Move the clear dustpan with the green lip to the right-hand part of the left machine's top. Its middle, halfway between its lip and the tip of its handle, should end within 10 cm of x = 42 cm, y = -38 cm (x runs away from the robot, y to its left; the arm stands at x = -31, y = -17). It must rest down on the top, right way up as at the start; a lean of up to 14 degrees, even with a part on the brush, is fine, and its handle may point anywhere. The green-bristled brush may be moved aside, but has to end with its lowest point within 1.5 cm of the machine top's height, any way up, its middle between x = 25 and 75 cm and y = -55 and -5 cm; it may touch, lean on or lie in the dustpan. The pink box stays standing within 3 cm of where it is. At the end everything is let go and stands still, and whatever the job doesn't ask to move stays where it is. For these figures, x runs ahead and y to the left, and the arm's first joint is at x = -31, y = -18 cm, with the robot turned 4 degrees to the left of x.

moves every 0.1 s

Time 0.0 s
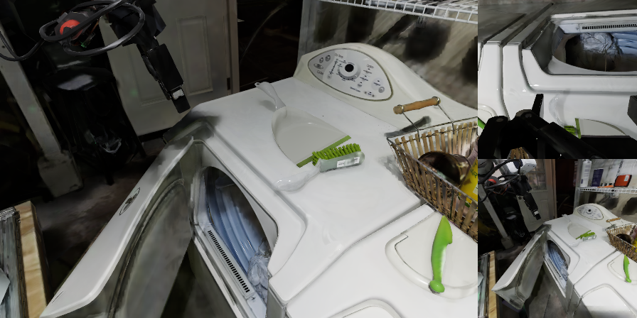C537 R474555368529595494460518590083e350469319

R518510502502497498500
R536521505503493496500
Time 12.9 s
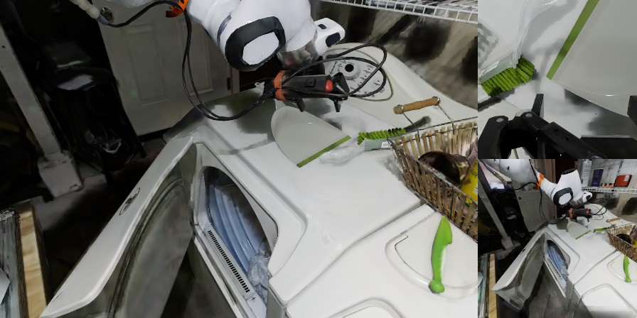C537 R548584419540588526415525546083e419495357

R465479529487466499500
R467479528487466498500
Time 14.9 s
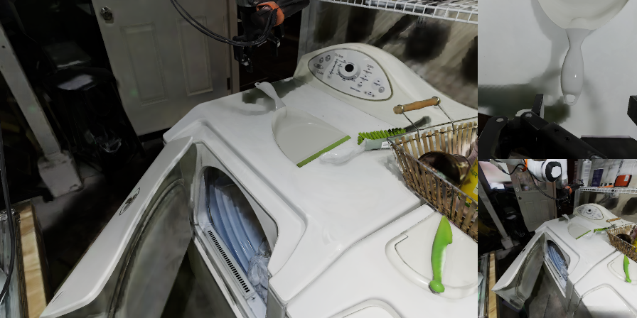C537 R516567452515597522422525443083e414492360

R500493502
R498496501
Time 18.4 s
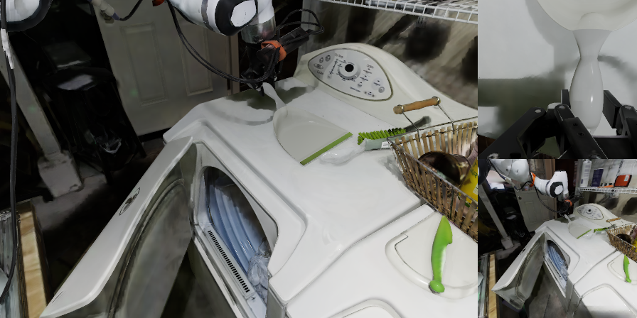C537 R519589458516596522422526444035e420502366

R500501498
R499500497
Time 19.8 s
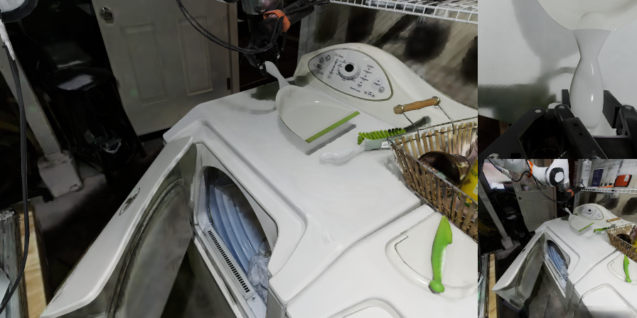C537 R520573458516596522422526443035e419500365

R495495499
R496495498
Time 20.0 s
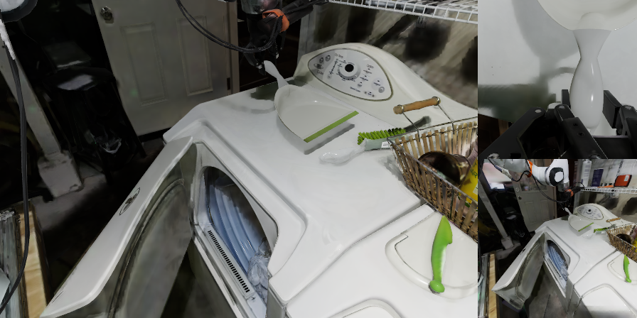C537 R520572458516596522422526443035e418500365

R498496497
R498498497
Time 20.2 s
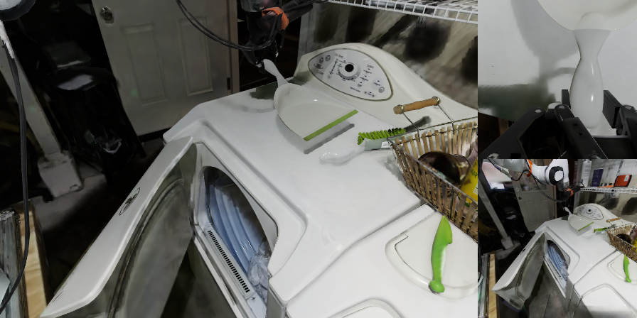C537 R519571458516596522422526443035e418499365

R499500497
R499501498
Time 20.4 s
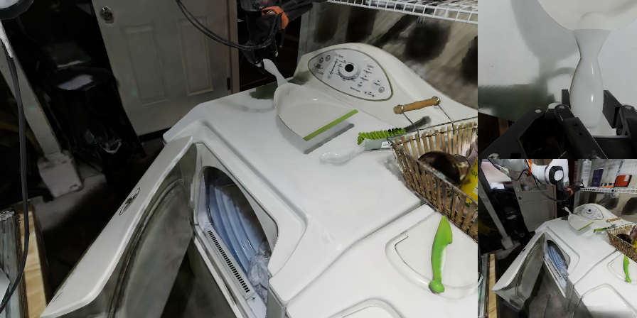C537 R519571458516596522422526443035e418499365

R500502498
R500501499
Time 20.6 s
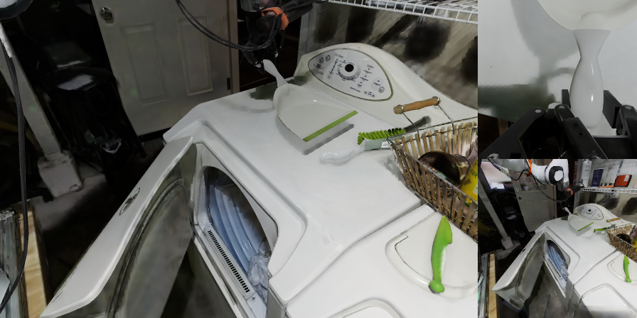C537 R519571457515596522422525443035e418499364

hold
hold
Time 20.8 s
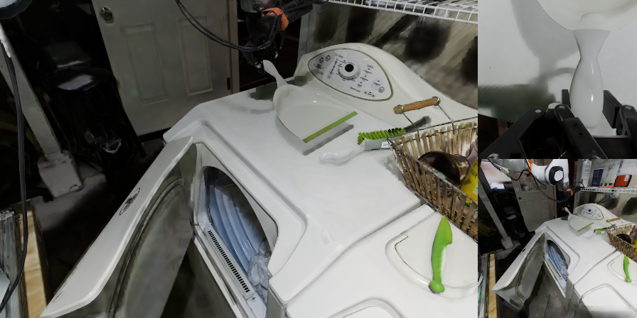C537 R519571457515596522422525443035e418498364

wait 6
R495500479500501500490
R488499457500502500490
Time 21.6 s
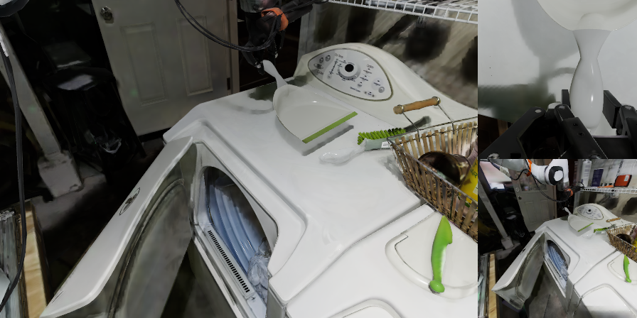C537 R519572455516596522421525444035e417497363

R483499436500503500490
R478497424500503500490
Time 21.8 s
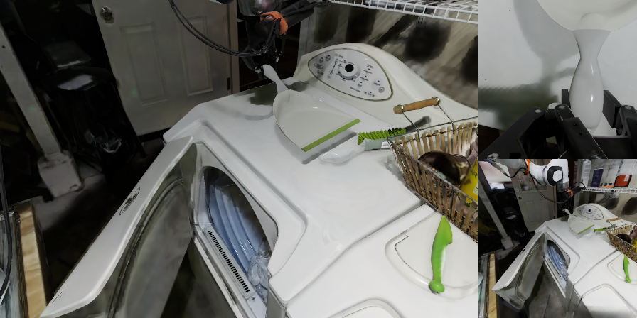C537 R518572446517596520420525446035e415492358

R477496419501502500490
R477497419502502501490
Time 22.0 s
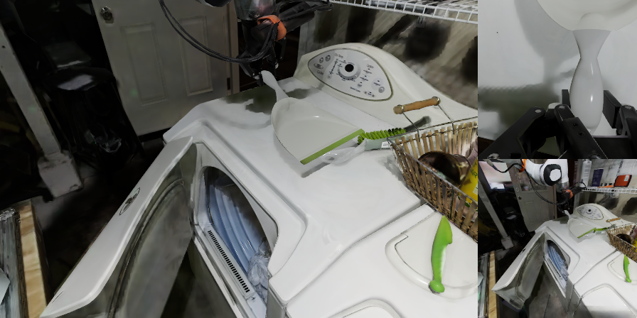C537 R517572437517597519419525447035e411487354

R486501421502502501490
R496503424502502500490
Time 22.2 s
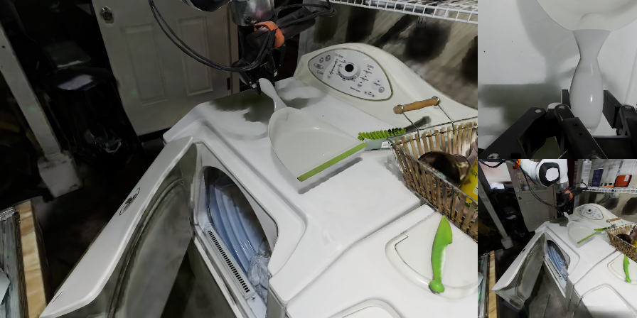C537 R515572422517597519417524449035e406481347

R516508433502502500490
R532511443503502499490
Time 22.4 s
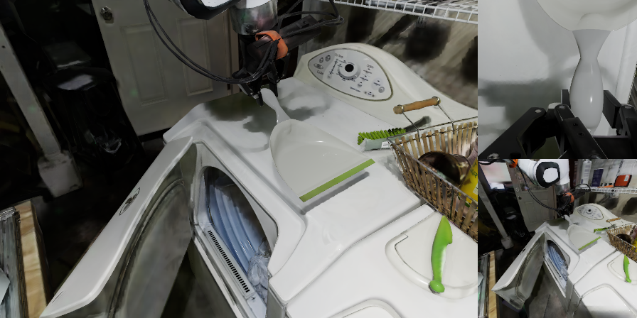C537 R517573410517597518416524451035e404478343

R539520458503502499490
R541529470503501499490
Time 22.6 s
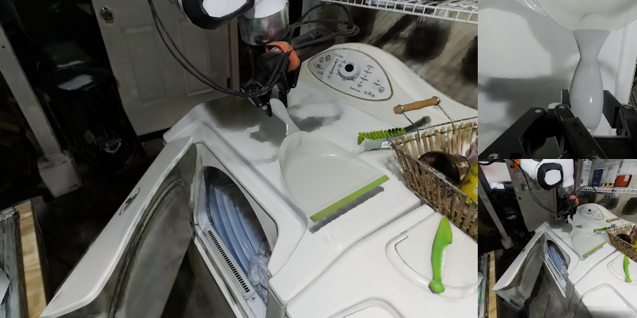C537 R521576401518597517415524453035e406479342

R533536487503500500490
R525541500503499500490
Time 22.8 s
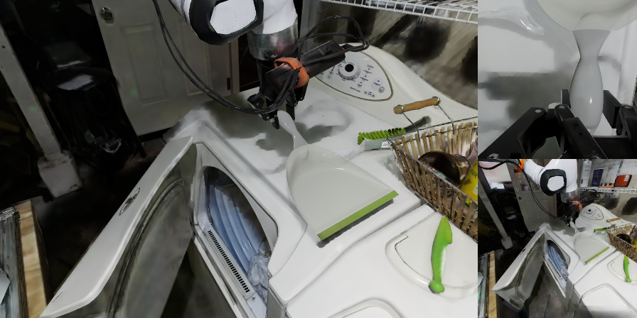C537 R524580398518597517415524454035e408480341

R519533508503498499490
R516523511503498499490
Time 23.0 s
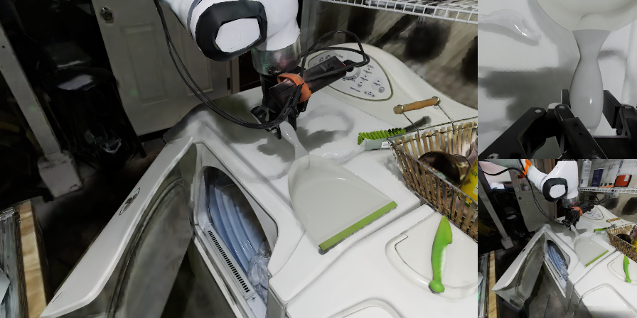C537 R525587397518597517415524454035e411482342

R514511510503498499535
R512503510503498499535
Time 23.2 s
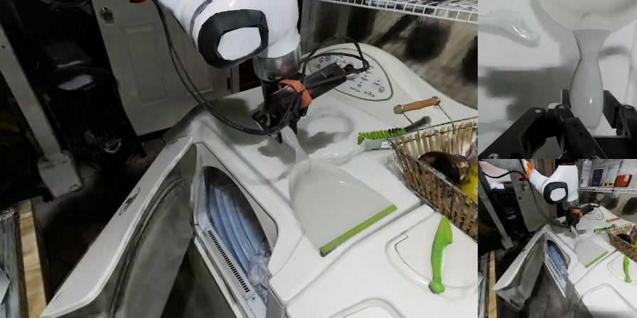C537 R526589397518597517415524454035e412483342

R511499509503498499535
R511499509503498499534
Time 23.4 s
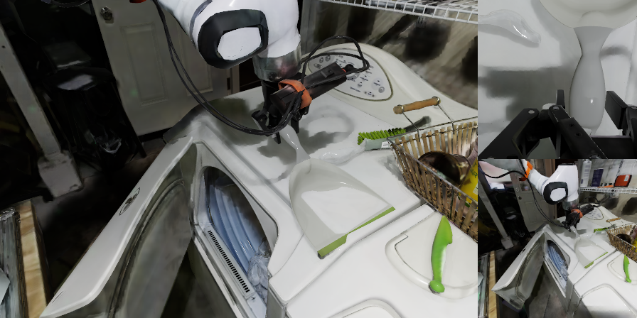C537 R526589397518597517415524454044e412483342

R511500509503498500526
R510500509503498500517
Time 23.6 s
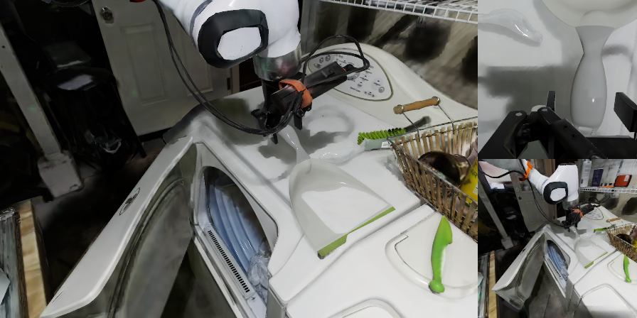C537 R526589398518597519415525453065e412483342

R510501508502498500509
R508502506
